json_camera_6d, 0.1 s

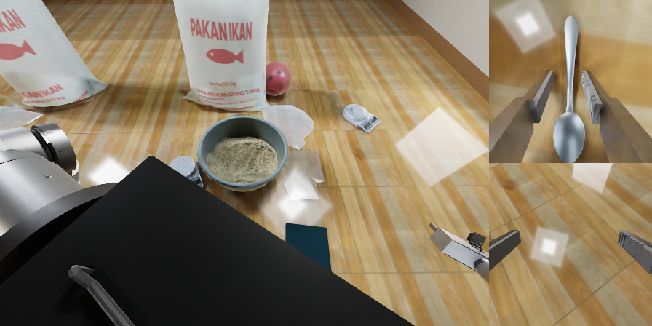R 649 229 670, 40 -12 91, 82 48 -30, 92. L -156 263 961, 34 49 80, 17 81 -56, 27. Base. Head 34 54. Camera 954, -1 -57 -82
{"right": {"position": [0.649, 0.229, 0.670], "rotation": [0.403, -0.868, -0.291, 0.823, 0.483, -0.299], "gripper": 0.092}, "left": {"position": [-0.156, 0.263, 0.961], "rotation": [0.925, -0.327, -0.196, 0.167, 0.809, -0.563], "gripper": 0.027}, "base": [0.000, 0.000, 0.000], "head": [0.599, 0.948]}

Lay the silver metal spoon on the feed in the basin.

{"right": {"position": [0.649, 0.229, 0.670], "rotation": [0.404, -0.867, -0.291, 0.823, 0.484, -0.298], "gripper": 0.092}, "left": {"position": [-0.156, 0.263, 0.961], "rotation": [0.925, -0.326, -0.196, 0.166, 0.810, -0.563], "gripper": 0.020}, "base": [0.000, 0.000, 0.000], "head": [0.596, 0.948]}
